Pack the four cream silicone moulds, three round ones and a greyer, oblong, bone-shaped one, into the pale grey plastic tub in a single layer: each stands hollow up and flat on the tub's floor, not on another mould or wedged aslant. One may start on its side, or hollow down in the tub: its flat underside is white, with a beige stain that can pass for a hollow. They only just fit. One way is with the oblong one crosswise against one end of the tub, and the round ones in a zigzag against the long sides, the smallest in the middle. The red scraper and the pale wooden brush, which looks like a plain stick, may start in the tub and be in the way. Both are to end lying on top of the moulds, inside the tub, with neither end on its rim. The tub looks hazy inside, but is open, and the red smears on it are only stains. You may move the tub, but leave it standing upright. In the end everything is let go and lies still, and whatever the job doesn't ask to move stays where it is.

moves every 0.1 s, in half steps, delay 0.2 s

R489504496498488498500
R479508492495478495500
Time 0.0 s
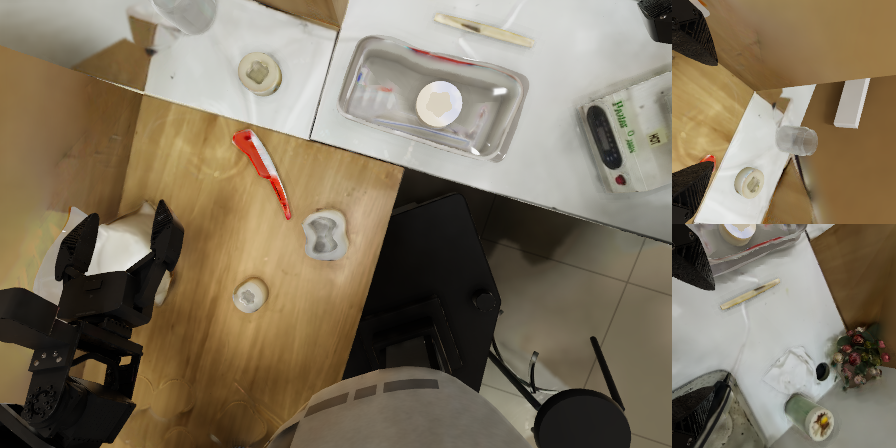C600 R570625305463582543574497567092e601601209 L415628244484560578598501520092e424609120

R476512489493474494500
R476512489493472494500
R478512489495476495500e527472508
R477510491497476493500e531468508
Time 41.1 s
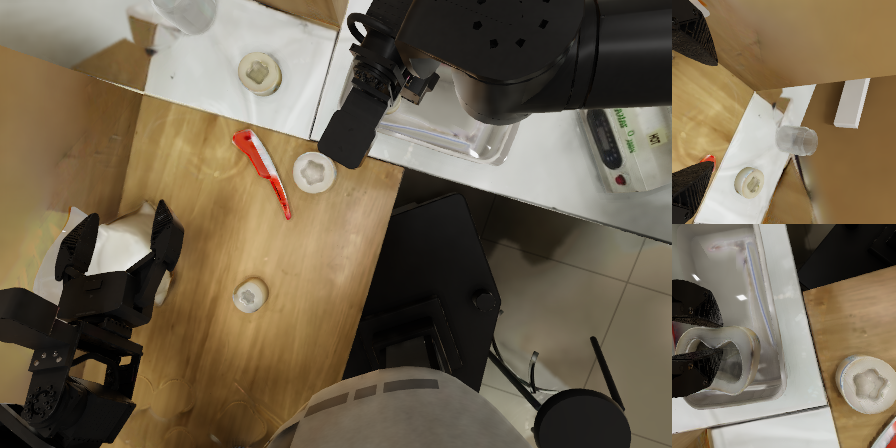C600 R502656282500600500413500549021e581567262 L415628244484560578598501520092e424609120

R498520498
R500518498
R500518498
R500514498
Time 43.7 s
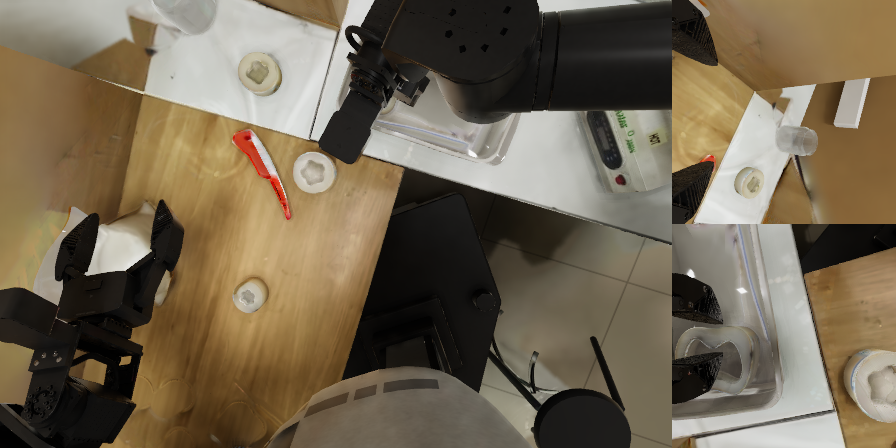C600 R500667283500600500413500549029e578572261 L415628244484560578598501520092e424609120

hold
hold
R500460500
R500422502
R465418511504496503500
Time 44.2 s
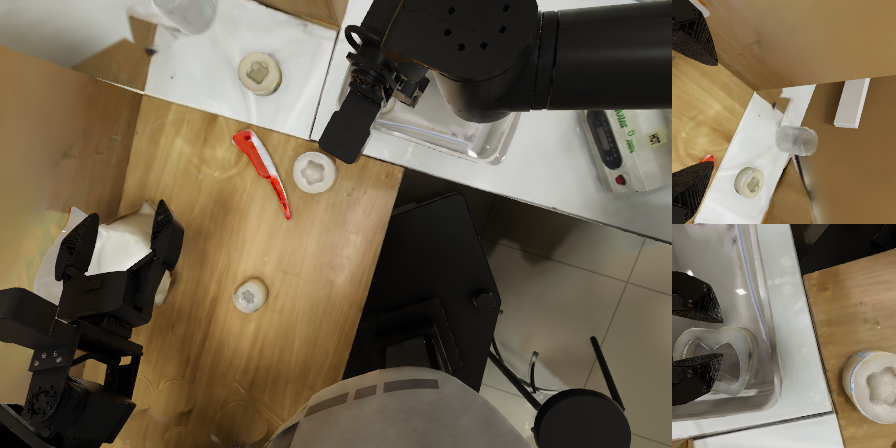C600 R501666283501600499413501549031e577572262 L415628244484560578598501520092e424609120

R438436514502492502500
R441466508500492502500
R461488512502494500500
R474500505
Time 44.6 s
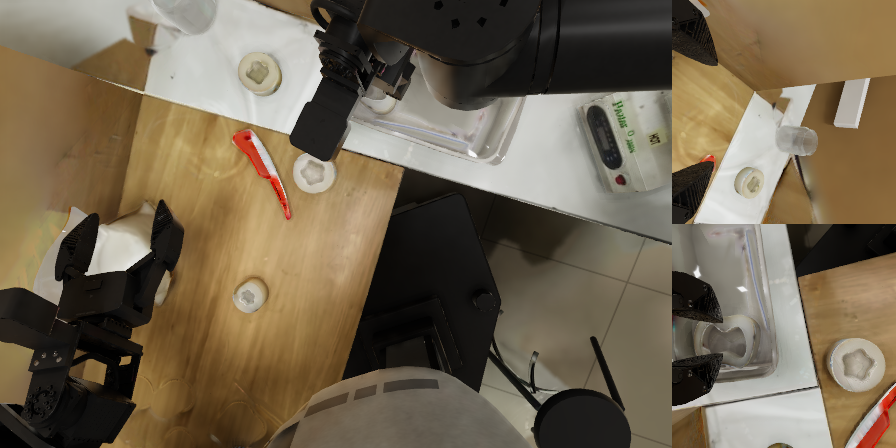C600 R493653284500600499411500546031e574568264 L415628244484560578598501520092e424609120

R473500505500496500500e475512503
R472500507500494500500e475512501
R471500504
R471500504500496500500
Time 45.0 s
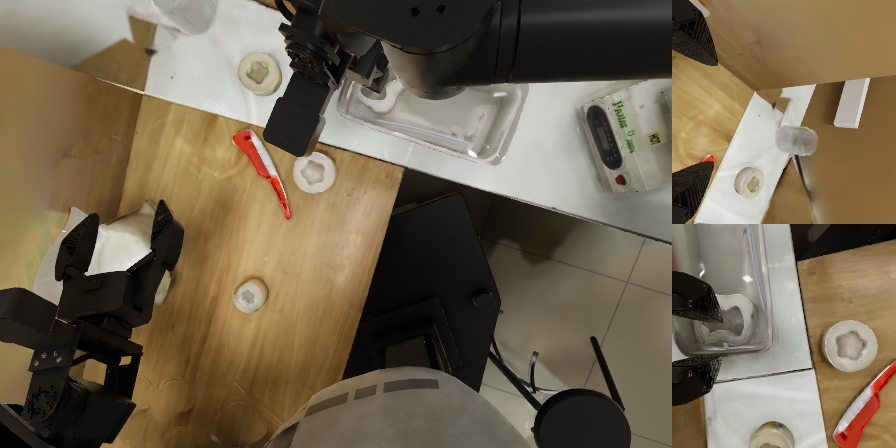C600 R487652285500600499409500542031e568568266 L415628244484560578598501520092e424609120

R471502504
R472502507502496500500
R472502507500494500500
R472502507
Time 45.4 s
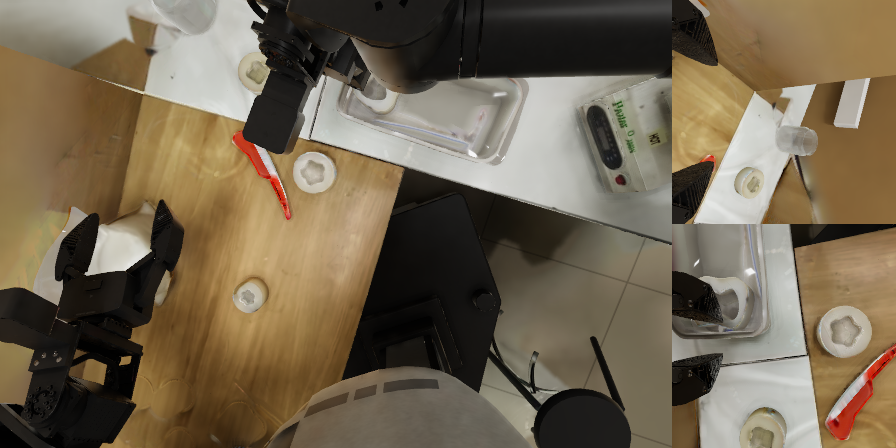C600 R481652286500600499408500540031e563570266 L415628244484560578598501520092e424609120

R472502507500496500500
R471502504
R472502507502496500500
R473504505502494500500
